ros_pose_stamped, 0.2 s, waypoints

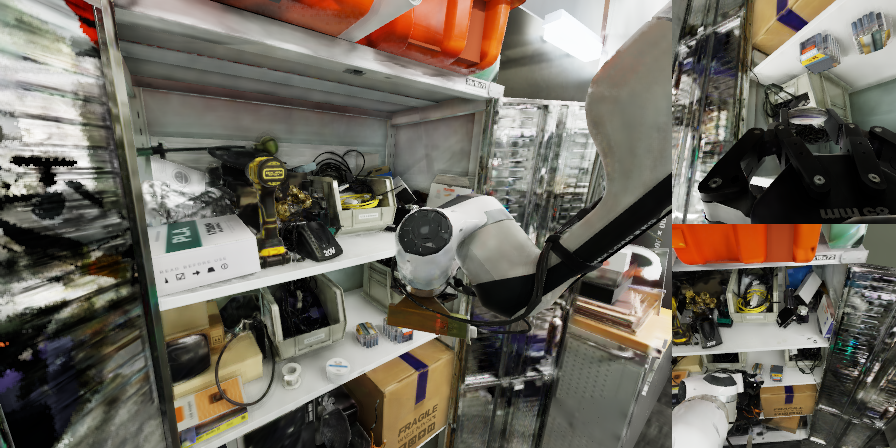R 580 -9 223, 50 -57 -65, 74 67 -2, 42. Camera 166 448 529, 86 -46 -22, -47 -88 1
pose: {position: {x: 0.5799, y: -0.0087, z: 0.2230}, orientation: {x: 0.366, y: 0.832, z: -0.176, w: 0.377}}
gripper: {position: 0.0424}

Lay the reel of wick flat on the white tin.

pose: {position: {x: 0.5837, y: 0.0182, z: 0.1957}, orientation: {x: 0.344, y: 0.838, z: -0.162, w: 0.391}}
gripper: {position: 0.0018}
